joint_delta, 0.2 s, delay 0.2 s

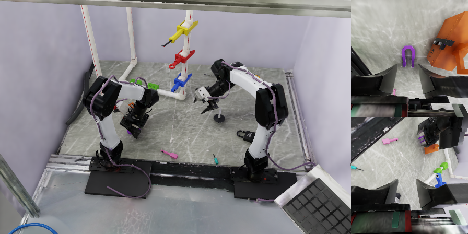R joints 31 88 75 -64 -46 -109, 226 -56 182, -24 70 -67, 65 63 43, 56. L joints -29 88 46 -56 -21 -108, 196 227 25, 6 38 -92, 97 -22 -2, 62. Camera -740 -45 1165, 67 7 -74, 9 -100 -1

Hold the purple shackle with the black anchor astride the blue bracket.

R500500500500500500499 L509506489524492512501
